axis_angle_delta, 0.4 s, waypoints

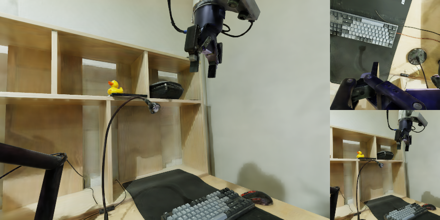R 496 16 485, 18 1 -98, -18 98 -2, 87. Camera 239 328 370, 82 -57 7, -57 -82 -5

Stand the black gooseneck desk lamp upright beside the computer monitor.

position: 14.3 9.4 1.4; rotation: 0.19 -0.32 0.93 17.5
